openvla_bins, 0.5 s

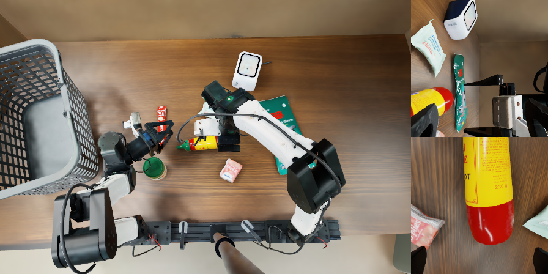R 64 -1 848, -3 31 95, -7 -95 31, 92. L -112 -25 805, 77 -54 33, 16 -33 -93, 71. Camera 912, 0 -31 -95

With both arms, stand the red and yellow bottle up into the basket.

116 128 134 126 128 119 228 128 128 125 134 135 120 179
